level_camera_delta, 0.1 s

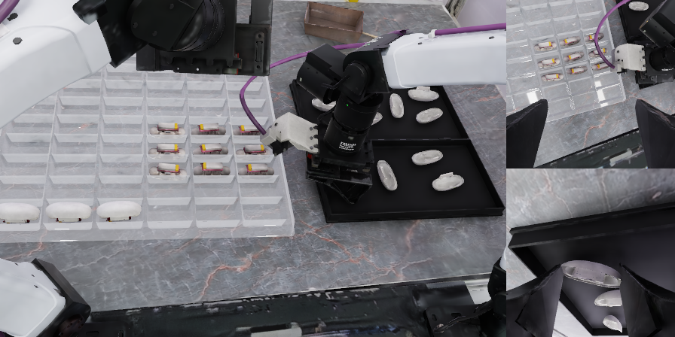R 264 688 551, -1 100 -3, 6 3 100, 56. L 20 411 492, 22 60 77, 97 -20 -12, 87. Camera 713, 12 77 63, 99 -16 0

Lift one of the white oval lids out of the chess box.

R501492500500500500492 L501502502500500497500
